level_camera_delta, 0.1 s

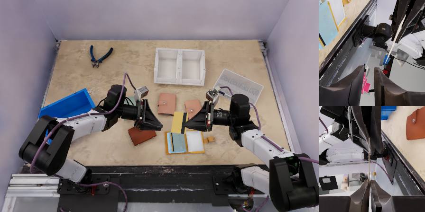R 105 780 350, -98 14 16, 15 99 3, 0. L -2 809 355, 96 27 -5, 27 -96 3, 15. Camera 959, 0 88 48, 100 0 0

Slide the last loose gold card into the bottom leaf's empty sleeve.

R516526489489501483499 L502524497501497520495
